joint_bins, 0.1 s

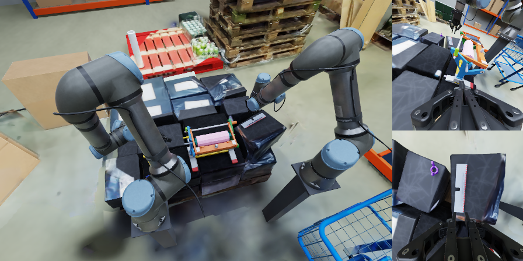R joints -69 -130 -115 -23 90 88, 559 -324 137, 3 -1 -100, -92 -40 -2, 25. L joints -61 -121 -133 -51 47 -247, 411 268 196, -4 -81 -58, -93 -18 31, 0. Camera -264 245 1146, 59 -12 -79, -22 -98 -1

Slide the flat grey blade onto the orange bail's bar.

128 128 128 127 128 128 74 128 128 128 128 128 128 0
